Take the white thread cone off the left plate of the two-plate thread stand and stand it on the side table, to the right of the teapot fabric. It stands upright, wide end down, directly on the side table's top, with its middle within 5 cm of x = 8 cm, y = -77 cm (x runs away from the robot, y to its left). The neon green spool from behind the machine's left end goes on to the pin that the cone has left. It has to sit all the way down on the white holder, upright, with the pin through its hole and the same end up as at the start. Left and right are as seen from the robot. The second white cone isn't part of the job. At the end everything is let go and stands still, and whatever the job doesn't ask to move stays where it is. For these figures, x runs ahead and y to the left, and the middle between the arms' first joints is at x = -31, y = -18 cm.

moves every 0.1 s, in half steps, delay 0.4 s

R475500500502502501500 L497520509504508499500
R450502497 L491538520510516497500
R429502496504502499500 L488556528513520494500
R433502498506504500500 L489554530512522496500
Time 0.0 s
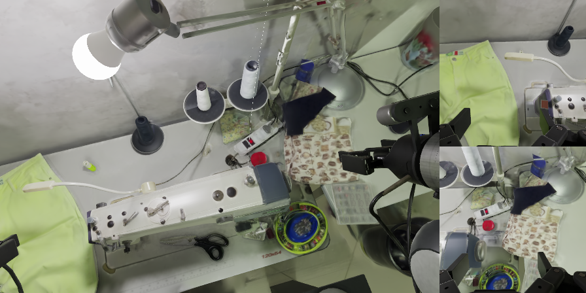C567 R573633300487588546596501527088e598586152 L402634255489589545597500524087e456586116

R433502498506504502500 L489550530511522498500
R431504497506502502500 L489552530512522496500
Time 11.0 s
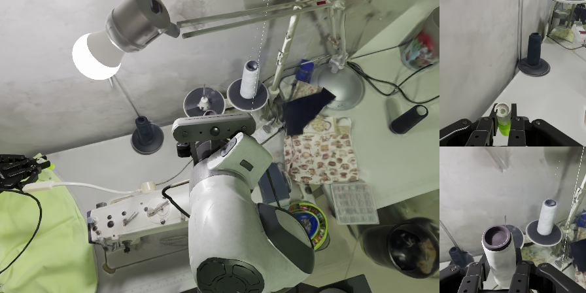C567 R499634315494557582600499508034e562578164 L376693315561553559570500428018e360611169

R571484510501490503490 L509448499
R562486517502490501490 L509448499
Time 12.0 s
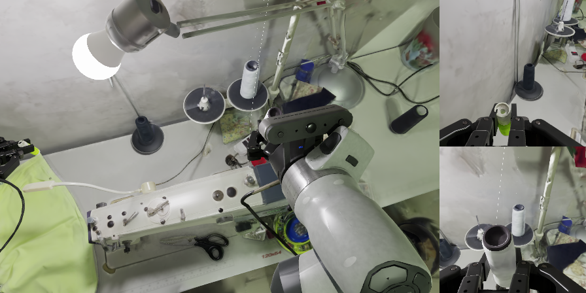C567 R529627314483558580598499521034e587578159 L382665316561553559570499428018e366600164

R560494529501490503490 L528460504
R563498526502488501490 L532464505
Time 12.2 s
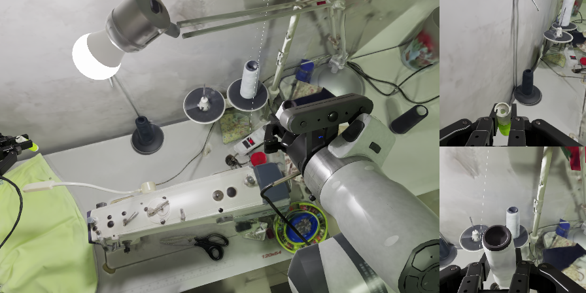C567 R535627317481557580597499524034e592576161 L384660317561553559570499428018e367598164

R561498526502488501490 L533468507
R562502522501492503490 L535472508
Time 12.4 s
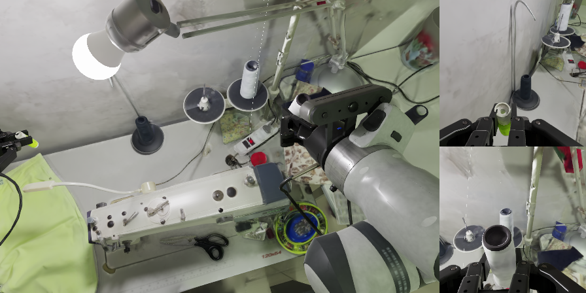C567 R542626321478558579596499528034e596575164 L387655318561553559570499428018e368596164

R566508519502494501490 L538476507
R564510516502494501490 L540478508
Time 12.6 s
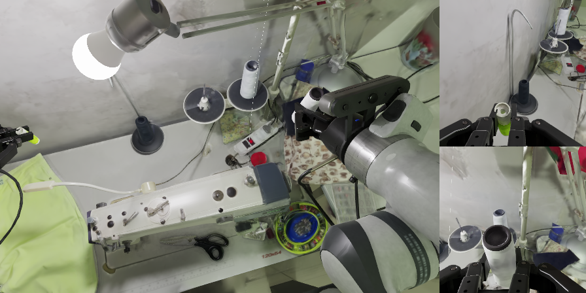C567 R548626323475558578595499531034e601574167 L390651318561553559570499428018e369594164

R562514511 L541482510500500500490
R563518507 L542486513
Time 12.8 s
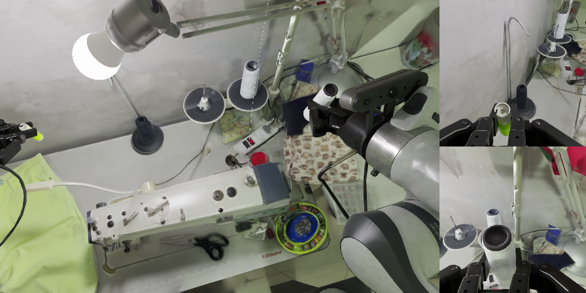C567 R554627325472557577594499534034e605574168 L393648319561553559570499428018e370593164

R564520505 L544490513
R561524500502502501490 L545492511500500500490
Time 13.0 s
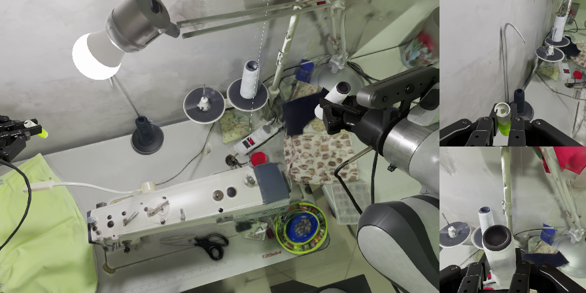C567 R562629328471558576593499537034e610575170 L399645320561553559570499428018e371591165

R559528500 L545494510
R558530497 L543496511
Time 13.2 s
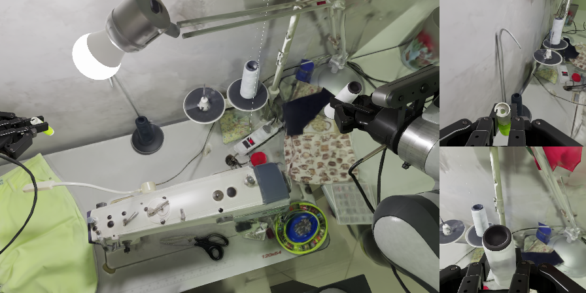C567 R569631329469557576593500538034e614576171 L403644321562553558569499428018e372590166

R561528496504502501490 L542498513
R559528495 L545498511502500501490
